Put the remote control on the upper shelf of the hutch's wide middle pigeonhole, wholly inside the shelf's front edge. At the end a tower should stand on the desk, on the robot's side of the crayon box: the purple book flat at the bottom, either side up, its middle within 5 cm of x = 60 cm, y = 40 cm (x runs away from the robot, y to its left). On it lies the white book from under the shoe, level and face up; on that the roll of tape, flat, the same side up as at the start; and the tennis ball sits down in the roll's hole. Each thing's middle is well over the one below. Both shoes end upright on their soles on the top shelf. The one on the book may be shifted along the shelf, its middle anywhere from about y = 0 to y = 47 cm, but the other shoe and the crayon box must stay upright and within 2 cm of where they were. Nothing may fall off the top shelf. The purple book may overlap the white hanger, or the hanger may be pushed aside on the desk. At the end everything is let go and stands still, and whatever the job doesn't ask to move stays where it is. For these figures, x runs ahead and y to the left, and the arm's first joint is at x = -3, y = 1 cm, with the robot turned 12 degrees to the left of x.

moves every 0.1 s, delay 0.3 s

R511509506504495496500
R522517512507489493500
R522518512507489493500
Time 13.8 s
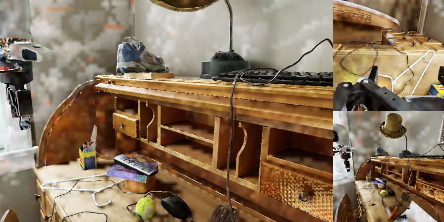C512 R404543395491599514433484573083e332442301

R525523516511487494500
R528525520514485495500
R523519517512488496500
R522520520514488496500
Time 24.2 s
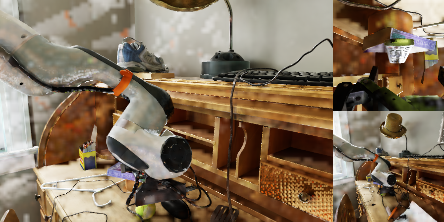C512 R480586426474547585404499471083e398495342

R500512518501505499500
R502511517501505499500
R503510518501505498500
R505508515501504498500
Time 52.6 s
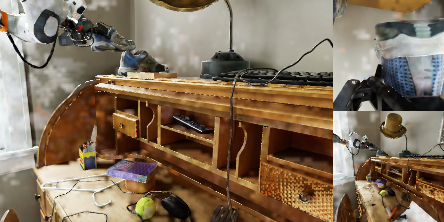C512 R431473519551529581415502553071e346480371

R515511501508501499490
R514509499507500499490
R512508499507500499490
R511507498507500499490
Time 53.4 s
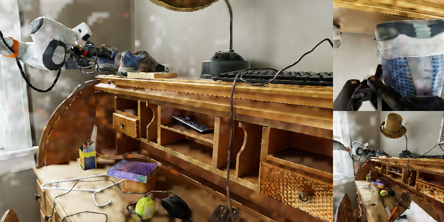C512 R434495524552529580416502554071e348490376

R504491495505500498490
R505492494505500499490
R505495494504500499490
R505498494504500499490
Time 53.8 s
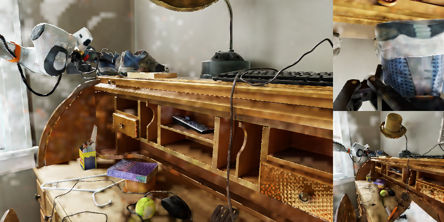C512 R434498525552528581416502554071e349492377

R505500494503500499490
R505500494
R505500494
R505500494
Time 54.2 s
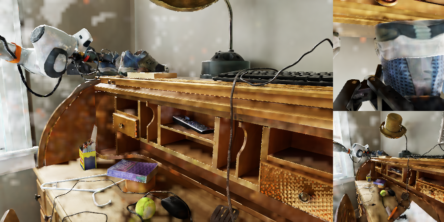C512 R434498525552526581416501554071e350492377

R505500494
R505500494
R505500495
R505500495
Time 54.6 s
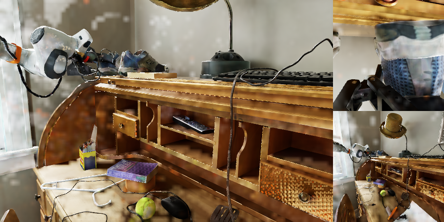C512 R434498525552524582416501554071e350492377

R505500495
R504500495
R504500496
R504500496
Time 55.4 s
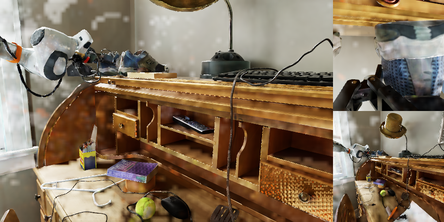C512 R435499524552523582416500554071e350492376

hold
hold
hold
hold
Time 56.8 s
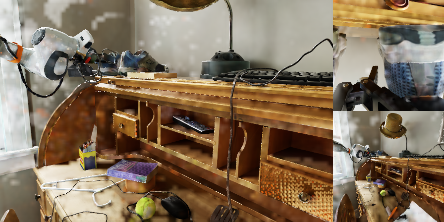C512 R437499523553524581416501554084e350491376

R497496502
R492494492
R487492482
R481490470
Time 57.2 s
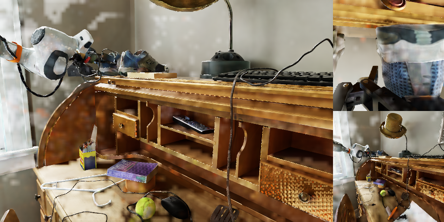C512 R436499523553525581416501554084e350491376

R474489460
R469490453
R473496461
R471499457496498499500
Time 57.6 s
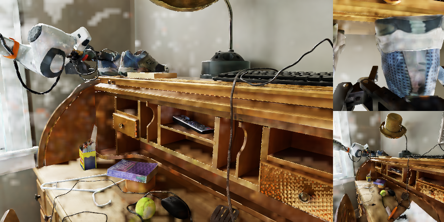C512 R434496520553524582416499554084e348486373

R471500454495497500500
R470500449494497500500
R475499458495497499500
R477503454490494501500
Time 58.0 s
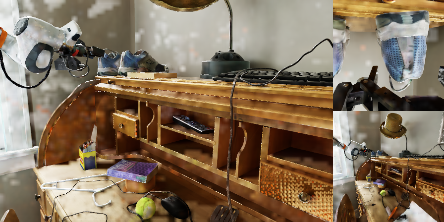C512 R428493511552525582416497554084e345473366

R477509452486490503500
R482511460487491503500
R485511459484489504500
R486513459482488504500
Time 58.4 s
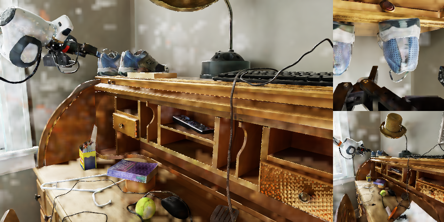C512 R423492502550529582415497553084e343463357

R485517459480486505500
R486517457479485505500
R486518456478485504500
R487519456477486502500
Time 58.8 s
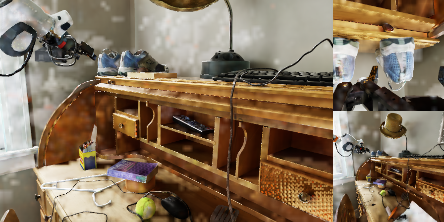C512 R419496491538546580410497544084e344454344

R487523455476487499500
R489527455475489497500
R490533458477494492500
R492536461478498489500
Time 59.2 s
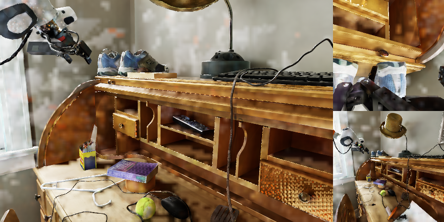C512 R416502480523566572405499532084e344449334

R493528473485500490500
R491529478487503488500
R492530480488506485500
R492535479485507484500
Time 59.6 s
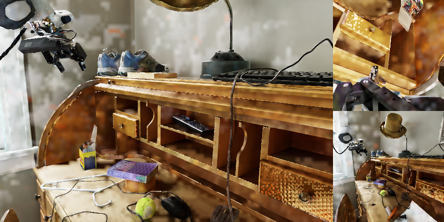C512 R413511468523580555404511524084e343447329

R489538479484508484500
R491540481484507485500
R495541483485505485500
R499535489488503488500
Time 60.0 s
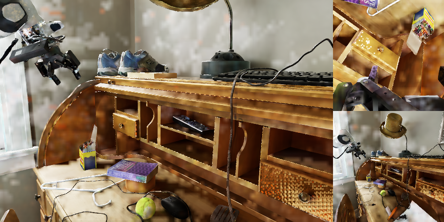C512 R411521462537584540408528526084e342447328

R504538493490501487500
R508541496491499486500
R509544497492498485500
R509548498493497484500
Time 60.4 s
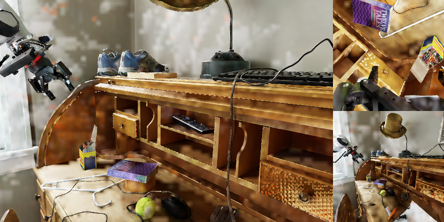C512 R408531455548584525413542525084e341447330

R510549499493495484500
R509547501494494484500
R510547502496493484500
R511548504497492483500
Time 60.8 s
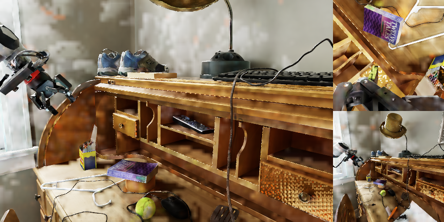C512 R412545451561577516421558520084e341449335

R509545505498492485500
R509547506498491485500
R510549507498490485500
R509545507498491486500
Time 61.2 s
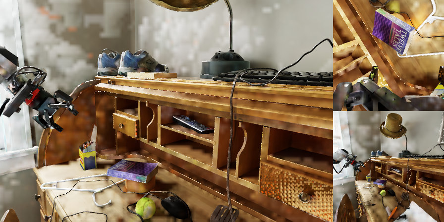C512 R416557449574566514432573512083e342453342

R509548506498491486500
R510548506498491484500
R509544507498492485500
R510547508498492484500
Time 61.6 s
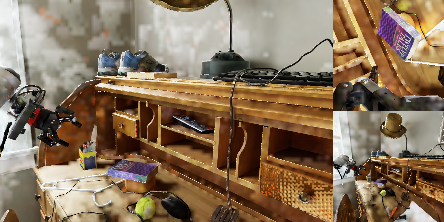C512 R421569447582554517444583506083e341458350

R510547509498492484500
R510545511498492485500
R506537512499493490500
R505533512499494491500
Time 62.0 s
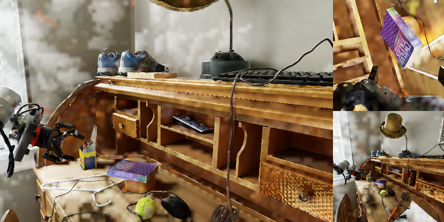C512 R425580445589541521458591500083e340465359

R504529512499494492500
R504527510499494493500
R502527509499495494500
R501526509499495495500
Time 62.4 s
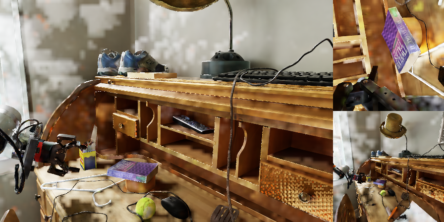C512 R428588445592530523469595498083e339472366

R500524509499495496500
R500523509499495497500
R500522508499496497500
R500522508499496497500
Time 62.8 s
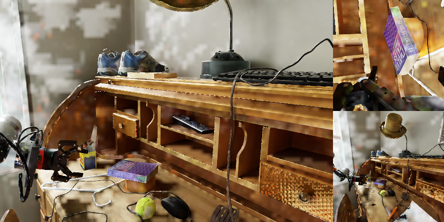C512 R430592445594523525478597496083e338478371

R499521508500496498500
R498519508500496500500
R497517507500496501500
R497514507499496501500
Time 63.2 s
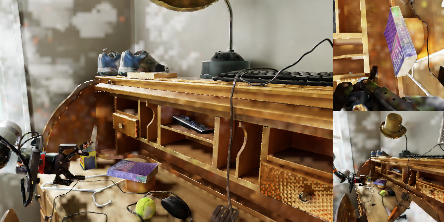C512 R431595446595519525482598495083e338481373

R496513507499496501500
R496514507499497501500
R495514506499497501500
R496513505500497502500
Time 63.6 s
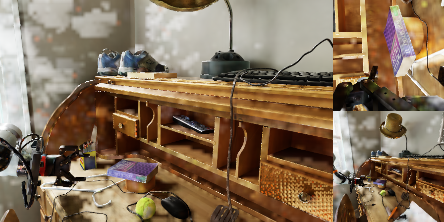C512 R432596446595518526483598495083e337483374

R497511504
R498508503
R499504502
hold
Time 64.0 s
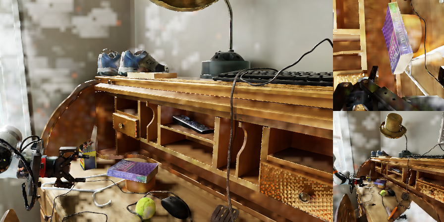C512 R431598447594517528483598495083e337484375

hold
hold
R502499498
R502499497
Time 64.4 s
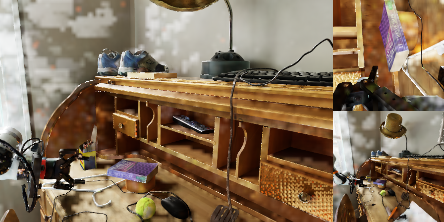C512 R430599448594518529482598495083e337485375

R501499498
R500498499
R499498499
R498498500
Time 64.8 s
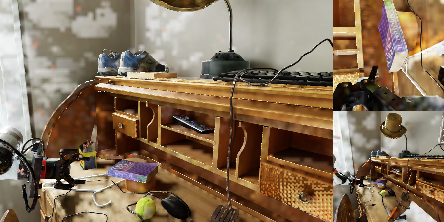C512 R431600448594519529482598495083e337485375

R498498500
R498498499
R498499499
R499500499
R499500498
R499500498
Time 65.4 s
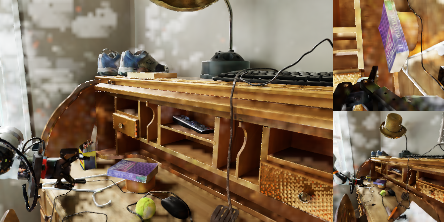C512 R431599448594519529482598495083e338485375

R499500498
R513506501499500499474
R527511504499499499474
R527511504499499499476
R532513508500499500487
R532514513
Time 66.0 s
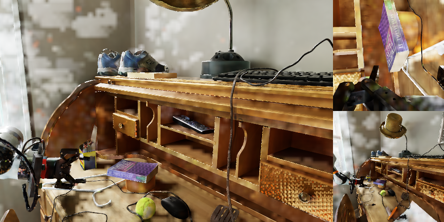C512 R431599448594519529482598495076e338485375

R524512514
R523512516
R521511516
R521511516
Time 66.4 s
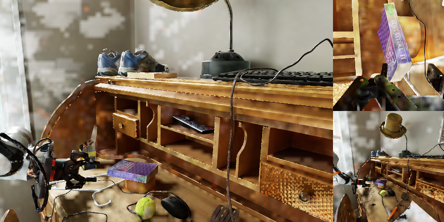C512 R439600447593520529481598494057e343487375

R517510514
R516510513
R514509512
R514509512
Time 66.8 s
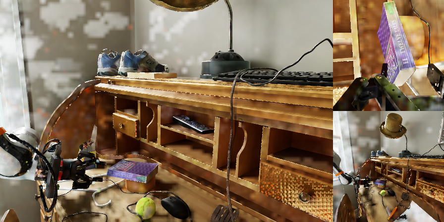C512 R444601449593520529480598494057e345489376

R514508512
R515508511
R515508511
R513508510
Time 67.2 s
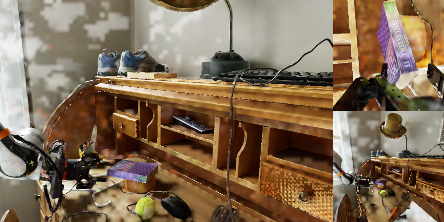C512 R447602450593520529480598495057e347491377

R509508510
R506508509
R505507509498498498500
R504507509498498498500
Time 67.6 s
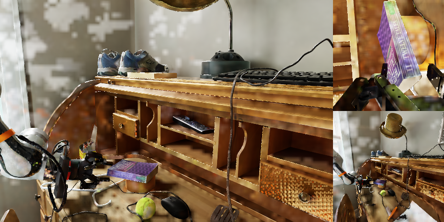C512 R450602451593520529480598496057e349492377

R504507508
R504506507
R502505506
R501502504
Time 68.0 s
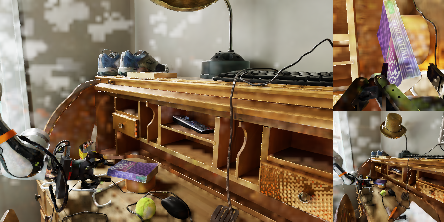C512 R450603452593520530481598495057e349493377

R499500502
hold
R499499498
R499499498
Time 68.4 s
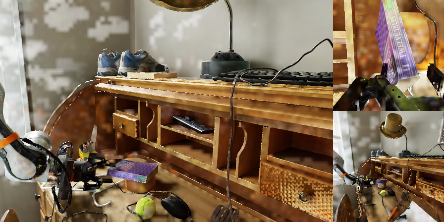C512 R452604453593519531482598494057e349496378

R500499497
R500499497
R500499497
R500499497
R499499497
R499499498
R499499498501501501460
R499499498501501501460
R499499498500501500460
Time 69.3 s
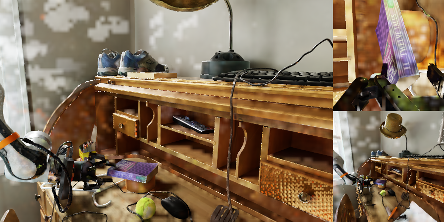C512 R451604454593519531482598493057e349496378

R499499498500501500460
R499500498500501500463
R498504497499500501465
R498504497499500501465
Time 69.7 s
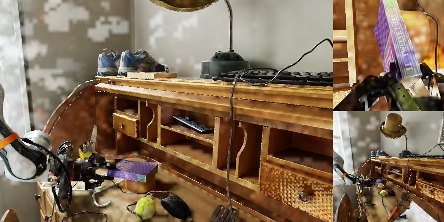C512 R452604454593518531482598494036e349496378

R498504497499500501465
R498504497
R499504497
R499504497
R499503497
R497489496501501498490
R496474495502501496490
R487462496505504493490
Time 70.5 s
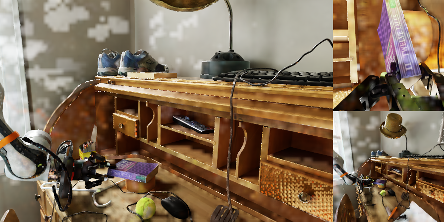C512 R452603454593518531483598494035e349496378

R478451499508508491490
R466452503511511490467
R456458506512513490469
R461462508511511489469
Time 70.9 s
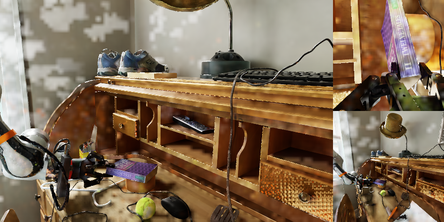C512 R450600452594517529484599495032e347493378

R463466510508507488469
R465468511506503489490
R465469512505501489490
R462471513503498489490
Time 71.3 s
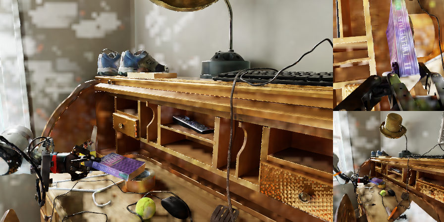C512 R437595452598511519488599506030e339490377

R459472515502495490490
R457474515501493490490
R456474515501492490490
R456474516501491490490
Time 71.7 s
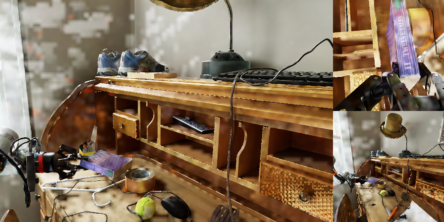C512 R426594454598507518492599508030e334490378

R457473518502490490490
R457475519501489490490
R457477520501489491490
R457479520501489491490
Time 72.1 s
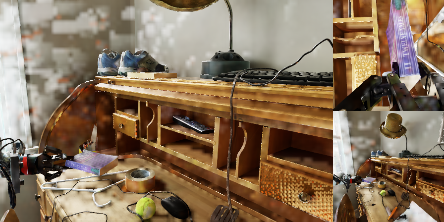C512 R412595455597505525494600504030e327489377

R457484520501488492490
R458487521500488493490
R459490521500488494490
R461494521499488494490
